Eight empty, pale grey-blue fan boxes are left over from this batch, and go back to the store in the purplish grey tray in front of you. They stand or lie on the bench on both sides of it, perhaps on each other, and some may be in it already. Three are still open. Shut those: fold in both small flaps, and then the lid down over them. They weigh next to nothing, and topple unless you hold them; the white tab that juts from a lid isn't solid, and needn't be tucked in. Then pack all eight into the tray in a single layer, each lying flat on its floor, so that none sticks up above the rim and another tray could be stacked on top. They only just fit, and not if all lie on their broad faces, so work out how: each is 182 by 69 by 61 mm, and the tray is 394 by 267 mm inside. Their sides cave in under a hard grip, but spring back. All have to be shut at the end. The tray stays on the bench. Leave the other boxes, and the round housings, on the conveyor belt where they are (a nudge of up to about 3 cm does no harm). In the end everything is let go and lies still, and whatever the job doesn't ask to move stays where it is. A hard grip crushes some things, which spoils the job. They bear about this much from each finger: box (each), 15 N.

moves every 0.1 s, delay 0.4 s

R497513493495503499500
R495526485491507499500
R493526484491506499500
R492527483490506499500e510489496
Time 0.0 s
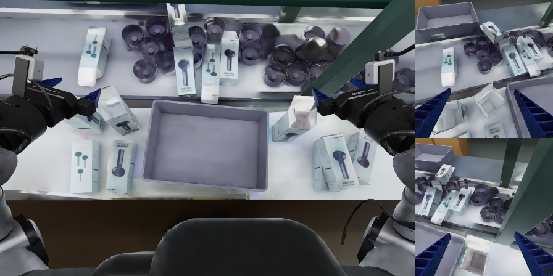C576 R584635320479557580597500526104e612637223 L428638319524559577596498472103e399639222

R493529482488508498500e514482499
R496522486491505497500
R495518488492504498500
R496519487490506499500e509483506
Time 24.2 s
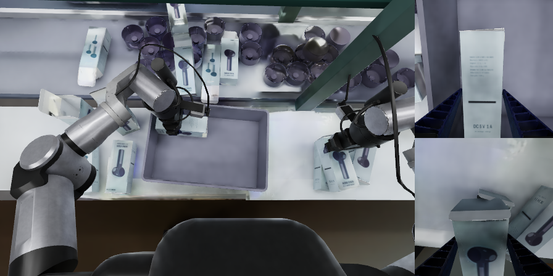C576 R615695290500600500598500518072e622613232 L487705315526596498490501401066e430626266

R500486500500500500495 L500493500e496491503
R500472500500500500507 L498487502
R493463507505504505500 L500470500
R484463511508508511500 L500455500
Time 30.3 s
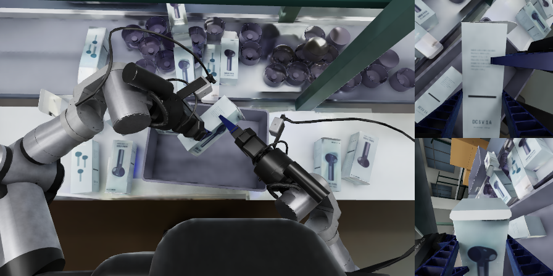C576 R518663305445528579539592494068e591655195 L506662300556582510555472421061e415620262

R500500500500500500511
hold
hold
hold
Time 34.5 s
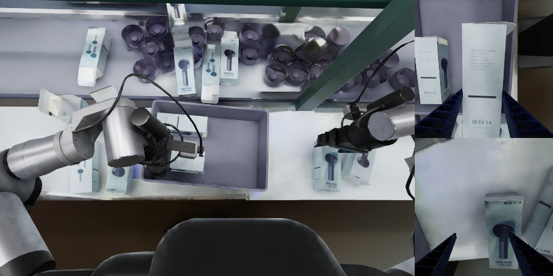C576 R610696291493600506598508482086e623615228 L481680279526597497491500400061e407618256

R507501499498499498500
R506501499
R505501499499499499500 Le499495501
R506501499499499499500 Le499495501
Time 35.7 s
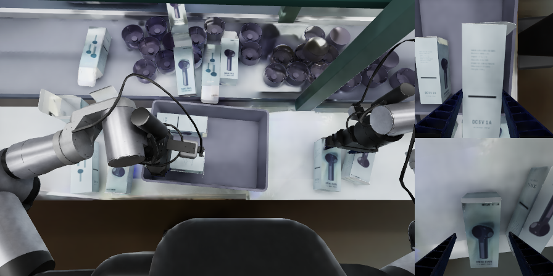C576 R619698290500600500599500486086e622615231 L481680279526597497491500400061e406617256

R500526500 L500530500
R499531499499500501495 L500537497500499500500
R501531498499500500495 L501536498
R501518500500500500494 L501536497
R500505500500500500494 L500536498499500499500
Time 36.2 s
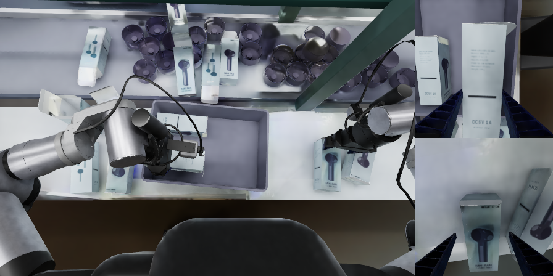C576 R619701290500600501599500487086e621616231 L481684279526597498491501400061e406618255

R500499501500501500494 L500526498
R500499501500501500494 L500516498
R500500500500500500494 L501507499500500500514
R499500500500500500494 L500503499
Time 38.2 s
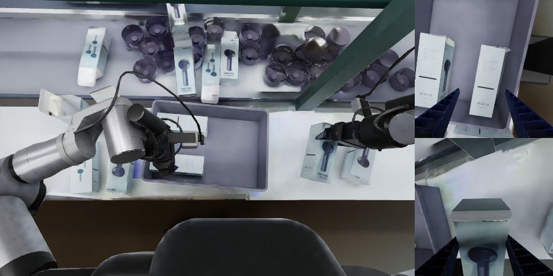C576 R601684296478595521594527480068e626611222 L485682282534594499510496401075e407621254

R480492504504502506500 L506488506498494497500
R480493503504502506500 L506488507499494497500
R471491505506504508500 L508483509498491495500
R466490505507504509500 L509479511497490494500
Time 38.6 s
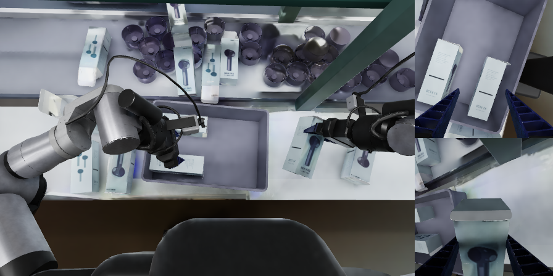C576 R588678299467589532588541477068e626614218 L489674286541591501525490404076e407620255

R479493504504502505500 L506487507498494497500
R479494503504502505500 L507487508499494497500
R470492505506504508500 L509482509498491495500
R464492504506504509500 L510479511497490494500
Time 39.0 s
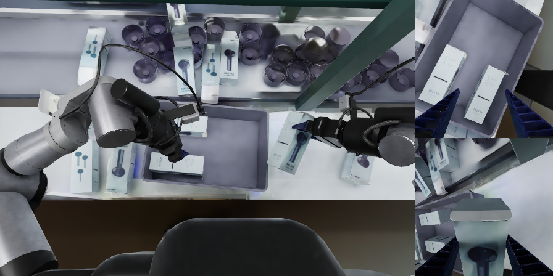C576 R578675301461584539583550477068e625617215 L491669289545589503533486407076e408619256

R478494502504502505500 L506487507498494496500
R477496500504502506500e492517494 L506486508499494497500
R470495503506504508500e487524491 L508481510498491495500
R464493503507504509500 L510478511498491494500e507501505
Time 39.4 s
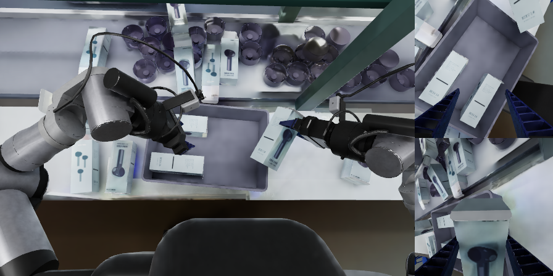C576 R565672303454575548575561476068e623623212 L495661293551586506545479413076e409618258

R478496501504502506500 L506487507498495497500e506503503
R477496499504502506500 L502496503
R470494502506504508500
R462494499507504509500
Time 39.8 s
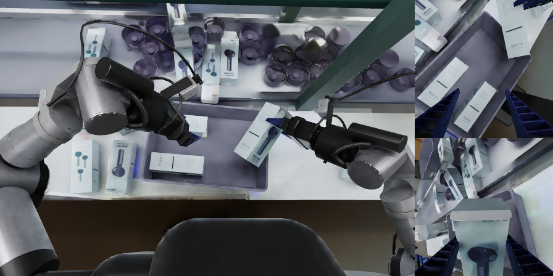C576 R554670305450566556568570478068e619630209 L498654297555583509553473420076e410616259

R478496499504502505500
R477496498504501506500
R472495501507504507500
R468496497506504508500
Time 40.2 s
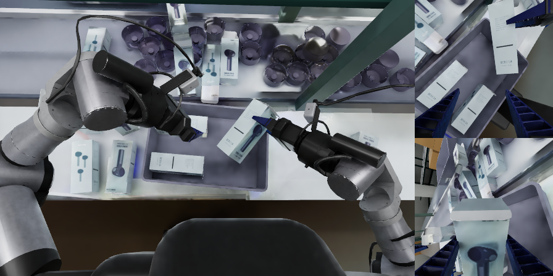C576 R543668306447556564559578481068e613638206 L499652298556582510555472422076e411617260

R479496498504502506500
R483497498503501505500
R484497499504502504500
R485497498504502504500
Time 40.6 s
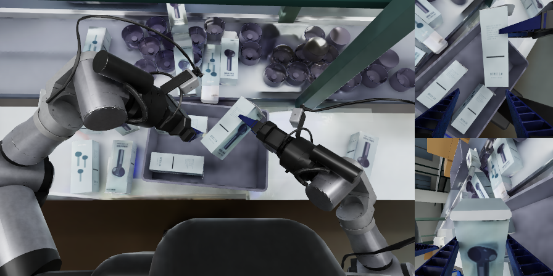C576 R532666306445545571551585485068e605647203 L499652298556582510555472421076e411617260

R488497499503501503500
R491498499502501502500
R493498499502501502500
R493499499
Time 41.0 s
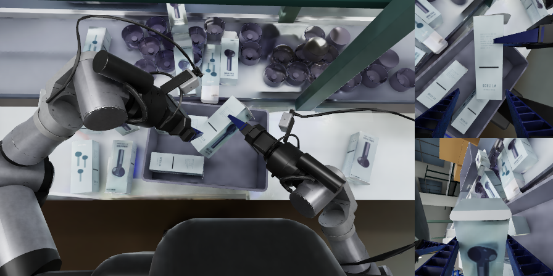C576 R525665305445537575544589489068e597652199 L499652298556582510555472421076e411617260

R494499500502500502500
R495499499
R495501499501501501500e489505494
R496500500e488505494
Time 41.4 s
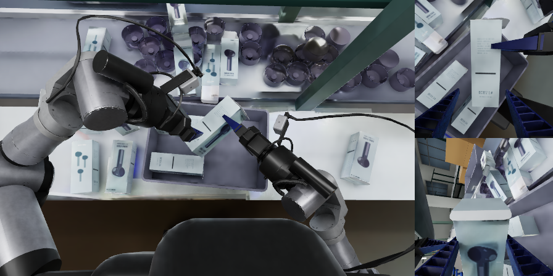C576 R521664305445532577541591491068e593654196 L499652298556582510555472421076e411617260

R498500499
hold
hold
hold
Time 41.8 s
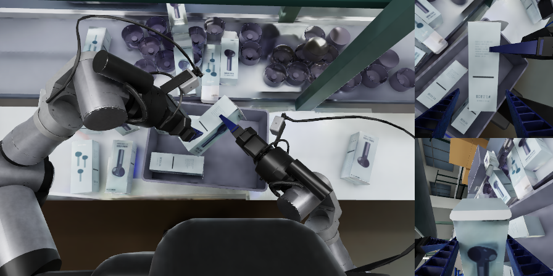C576 R519663305444529578540592494068e590655195 L499652298556582510555472421076e411617260

L507510501
L515520503
L518525502499500500495
L517525503499500501495
L510515501499500501494
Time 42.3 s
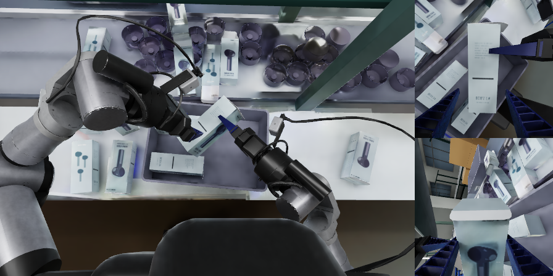C576 R518663305444529578539592493068e589656194 L499652298556582510555472421076e411617260

L503505500500500500494
L500500501501500499494
L500501500500500500494
L500500500500500500494
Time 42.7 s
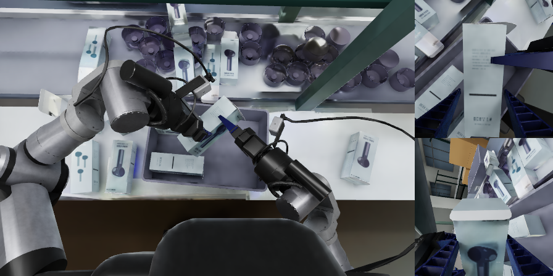C576 R518663305445529578539592493068e589656194 L506661299555583509555472422071e417622261

L500500500500500500494
L500501499500500500494
L500501499500500500495
L500500500500500500495
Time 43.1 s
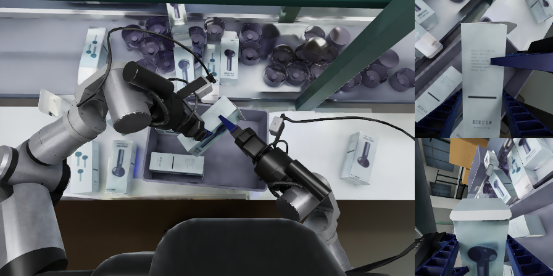C576 R518663305445529578539592494068e589656194 L507662300556582510555472422062e417622261

L500500500500500500507
R500500500500500501518
R500500500500500501518
R500501500500500500511
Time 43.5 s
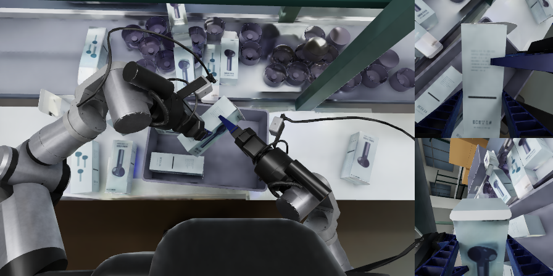C576 R518663305445529578540592493068e589656194 L507662300556582510555472422061e417622261

hold
hold
hold
hold
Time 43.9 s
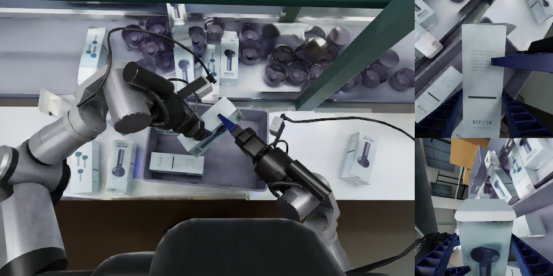C576 R518663305444529578539592494085e589656194 L507662299556582510555472422061e417622261

R508496488
R517492477
R519489476
R524499488497502496500 L495504499501505502500
R530509499493503493500 L489508498503509504500
R533512504492503492500 L487510499503510506500
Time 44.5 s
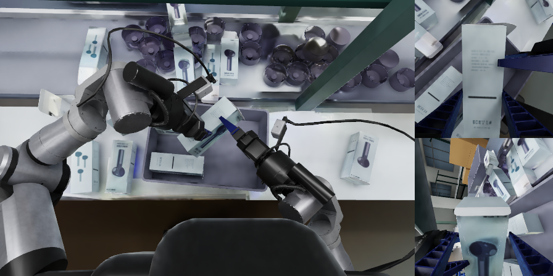C576 R520662301444529578539592493086e591654191 L507662300556583510555472422061e417622261

R520505503496501495500 L492506499501506504500
R521505502496501495500 L493505500501506503500
R529510501494502493500 L489508499502509504500
R535512502493502492500 L487510499502510505500
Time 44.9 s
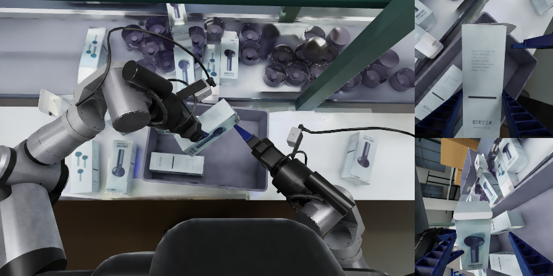C576 R531664297449539577545588485086e598648186 L504664299553584507549476416061e416622261

R520507501495501495500 L492506499501506504500
R521506500496501494500e507495504 L493506499502506504500
R529508498494501493500e511490504 L490508499503509504500
R536510499493502492500 L487510499503510505500
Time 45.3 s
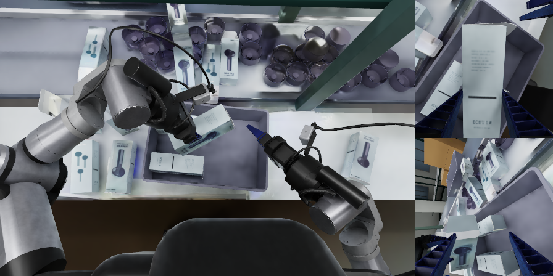C576 R542668297454550574552582477086e604644189 L500667299549587504539482410061e416621262

R522506500496501495500 L491506500501506504500
R521505498496500495500 L492506500501506504500
R529508495493500493500 L490508499503509504500
R536510496493501491500 L488510498503510505500
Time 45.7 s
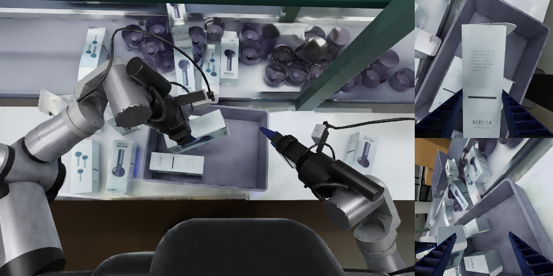C576 R553672296460560569559575469086e609640191 L496670298544590501529487405061e416620262

R521506498496500494500 L492506499501506503500
R521506496496500495500 L492506500501506503500
R529507494494499493500 L488508499503509505500
R536509493493500492500 L487509499503510506500
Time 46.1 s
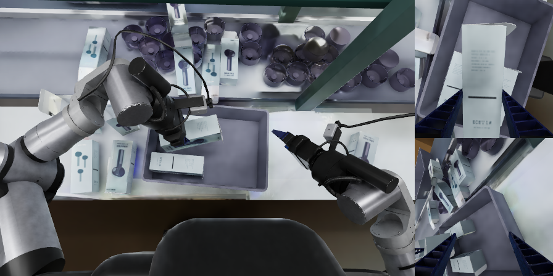C576 R564676295467569564566566463086e615634192 L492673298539592500518492402061e416619262

R521505497496500495500e503494501 L493505499502506503500
R521505495497500495500 L492506500502506503500
R528506493496499494500 L489508499503509505500
R535509491494499492500 L488510498503510506500
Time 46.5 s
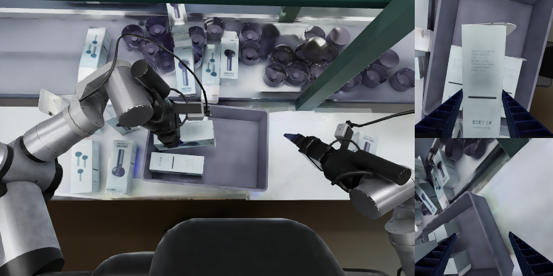C576 R573678293472576559571557459086e618629193 L489675298534594498509495401061e415619262

R522505495496500495500 L493505499501507503500
R521505495497500496500 L497502500
R528507492496498494500
R534509490494499492500 Le498494501
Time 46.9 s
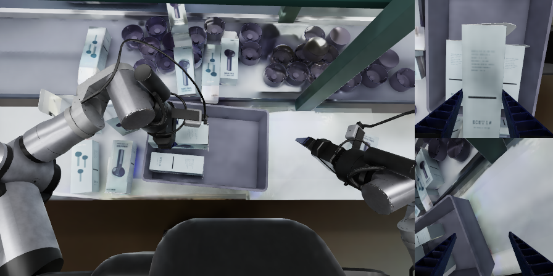C576 R586682289479583552577546456086e621625193 L484679297528596498495500400061e415618262

R521505494497500495500 Le498493501
R521505494498499496500
R529507492496498494500
R534508491495499493500
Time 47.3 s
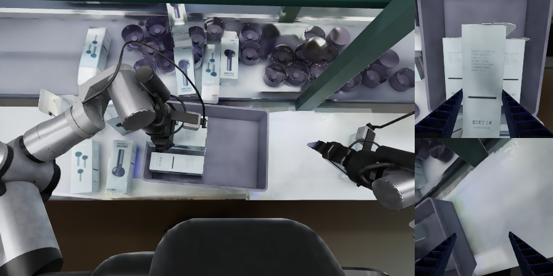C576 R597685286486588546582537455086e623621193 L483680297526596497491500400061e415618262

R521505495498499496500
R521506494498499496500
R528508492497498494500
R534509491496498493500
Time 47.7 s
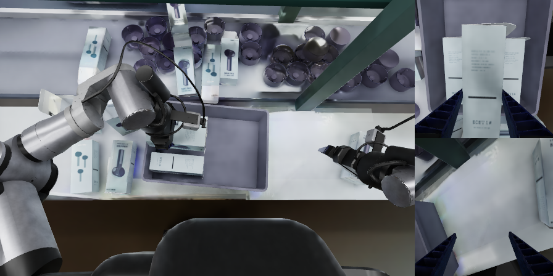C576 R608688283492591541585527456086e624617193 L483680297526597498491500400061e414617262

R521505495498499496500e499502499
R520506494499499496500e498504498
R528508493498498494500
R531509492498499494500
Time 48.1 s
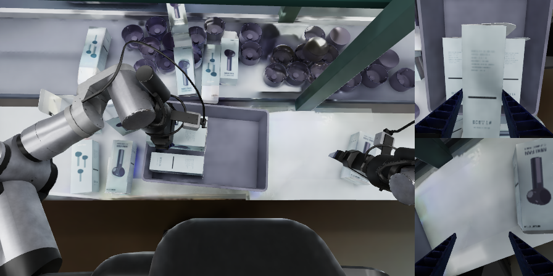C576 R618691280499593537588518457086e625615193 L483680297526597497491500400061e414616262

R520507495499499496500
R516506495498499497500
R516506496498499497500
R515505497499499497500
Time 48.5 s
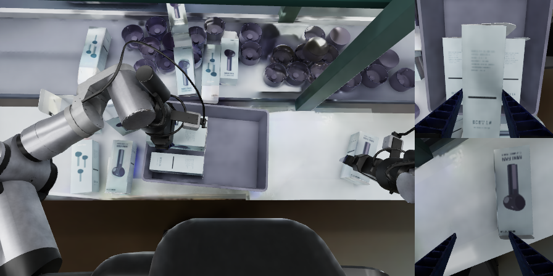C576 R629694277505594534591510459086e625615192 L483680297526597498491500400061e414616262

R512505498
R510504498500500498500
R508503498
R506503498500499499500
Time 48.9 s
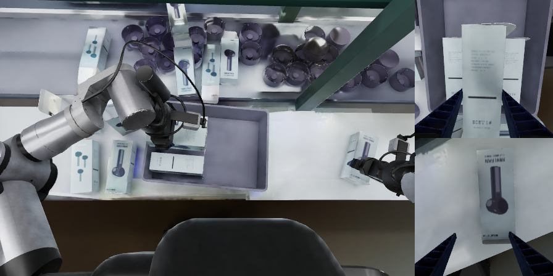C576 R636696275509594532592505461086e625614192 L483680297526597498491500400061e414616262

R505503498
R504503498499500499500
R504503498
R505502499
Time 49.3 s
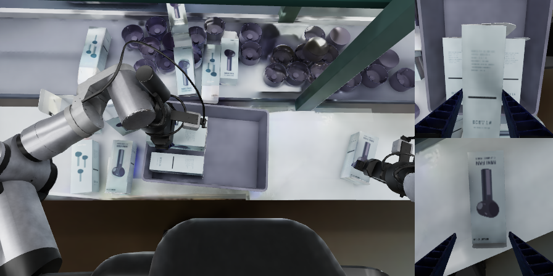C576 R641697274511594532592502462086e625614192 L483680297526597498491500400061e414616262

R503501500
hold
hold
hold
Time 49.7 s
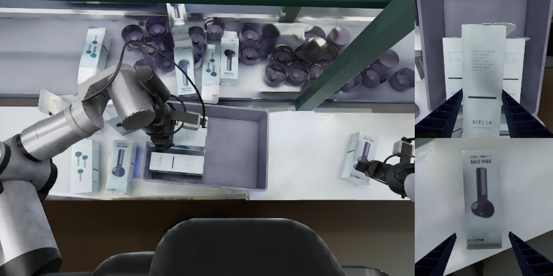C576 R643698273512594531592501462086e625614192 L483680297526597498491500400061e414616262

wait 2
R501510504 L501515500
R503519507 L501530500
R502519506 L500530497
R502519506500500499495 L501529498500499499500
R502522508500499499495 L502533499
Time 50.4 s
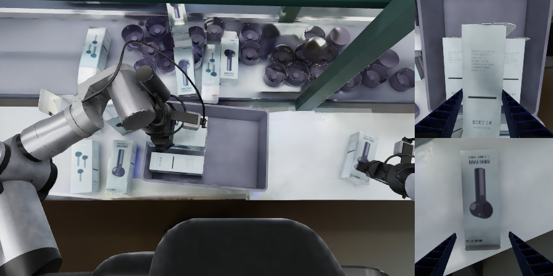C576 R643699273512594532592501462086e625615193 L483681297526597498491500400061e414617262

R501520506500500500494 L500530497
R501509502500501501494 L500516487
R500503500500500501494 L499507478
R500501500500500500494 L499505473
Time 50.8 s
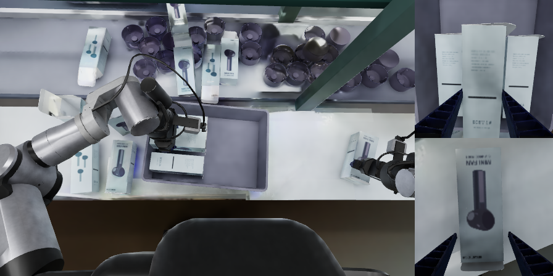C576 R645707277513594532593500462083e624619196 L483693298527596499492501400061e415622260

R499500500500500500494 L499504473
R499500500500500500494 L500502483
R499500500500500500494 L500501494e499506495
R499501500500500500494 L501501509e505505501
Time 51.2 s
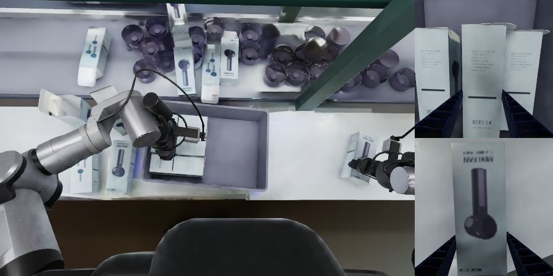C576 R645711277513594532593500462075e623622198 L483699293527596499493500400061e413625257

R500501500500500500495 L503500520
R500500500500500500495 L502499527
R500500500500500500507 L502499527
R500486500 L502499526
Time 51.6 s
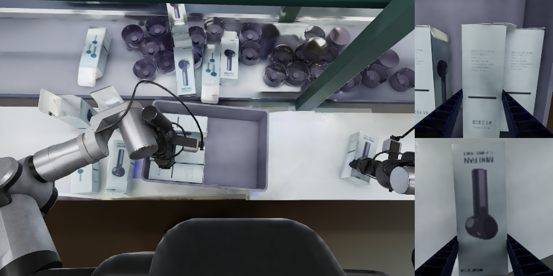C576 R645710278513594532593500462068e623622198 L483700287527596498492500400061e411627255

R500472500 L503499526
R502472500500492502500 L503499526
R502481497499484504500 L502499526
R505484494499483504500 L501500515
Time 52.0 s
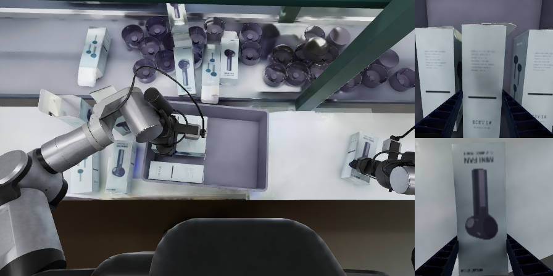C576 R645710277512594531593500462068e624621198 L483700297527596498492500400061e416627258

R505484495499484505500 L501500504
R504484496499484505500 L500500494
R502482498499484505500 L500500486
R499481499499484506500 L500507489
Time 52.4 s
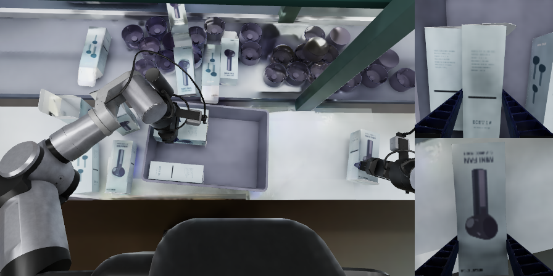C576 R644701277503595532597505478068e626615197 L484700307527596498492500400061e422626262

R498481500499483506500 L501513496
R496482500499484506500 L500511499
R494482500499484506500 L500506499
R490481501498483507500 L501503500500501500514
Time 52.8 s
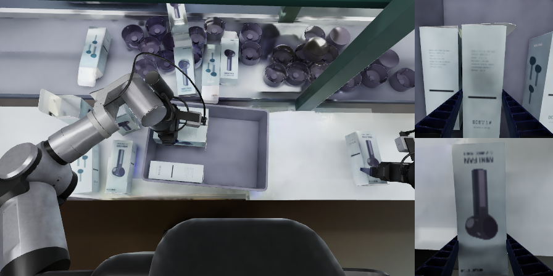C576 R643695274486595528599513504068e627612200 L484701305527596498493500400061e421626261

R487480502498484507500 L501502499
R481479505498485508500 L501500499500500500496
R476478506498484509500 L501499500500500500494
R473480508498487508500
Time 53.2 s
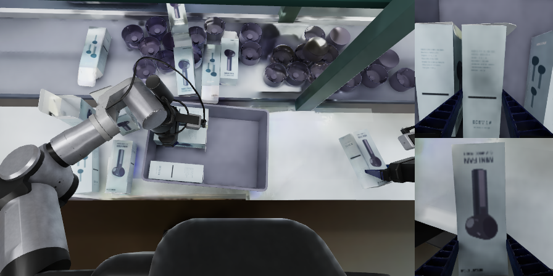C576 R640687274470593521593523529068e628610207 L484704304527596498493500400064e421627261

R471482509498491507500
R470484509498491507500 L500499500
R468487509498493506500e499493512 L500495500
R467488510499496505500e500491508 L500492500
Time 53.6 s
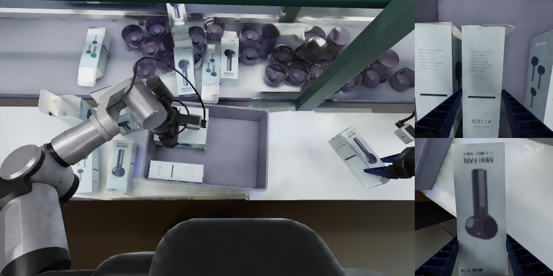C576 R631679275455589509580536549068e627608217 L484704304527596498493500400066e421627261

R470489508498496504500 L500490500
R480493506499497503500 L500493500
R478494506499498503500 L500483500
R470493507498499503500e500493505 L500473500
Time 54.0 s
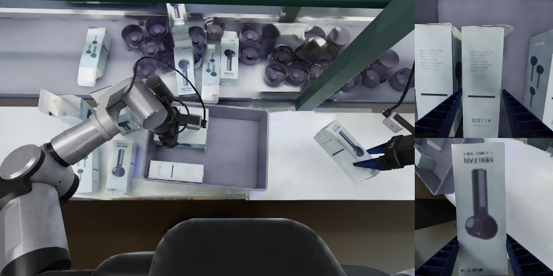C576 R617673279445584501570545556068e626608224 L484703304527596498492500400066e421627261

R465492510499498504500e499492507 L500467502
R481495505 L500479501
R479496506499500502500 L502484500504503498509
R470495508498501503500 L504484496507506497509
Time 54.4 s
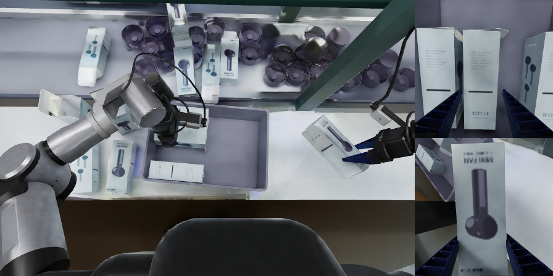C576 R606670282441581498566549557068e625607227 L484697304527596498492500400066e420625262

R465494509499500503500 L505482496509507497505
R477496506e500494504 L504488497506505498500
R477497505500500502500e500493504 L505486497505505498500
R472497506498502502500 L507481496507506497500
